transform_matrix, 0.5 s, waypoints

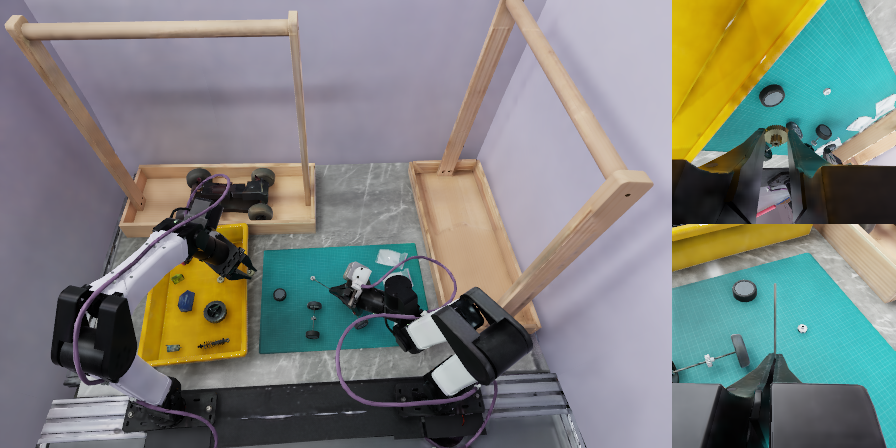R 249 -72 85, 48 86 -16, 88 -46 12, 1. L 303 145 110, 22 -32 -92, 69 -62 38, 19. Camera -156 -49 972, 57 -3 -82, -5 -100 1
right matrix: -0.023 0.878 0.478 0.249 0.199 -0.465 0.863 -0.072 0.980 0.115 -0.163 0.085; gripper: 0.001
left matrix: 0.694 0.686 0.218 0.303 0.715 -0.622 -0.318 0.145 -0.082 0.377 -0.923 0.110; gripper: 0.019

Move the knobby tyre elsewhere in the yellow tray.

right matrix: -0.025 0.878 0.477 0.250 0.189 -0.464 0.865 -0.072 0.982 0.112 -0.155 0.085; gripper: 0.000
left matrix: 0.941 0.263 0.212 0.306 0.338 -0.712 -0.615 0.111 -0.011 0.651 -0.759 0.135; gripper: 0.012
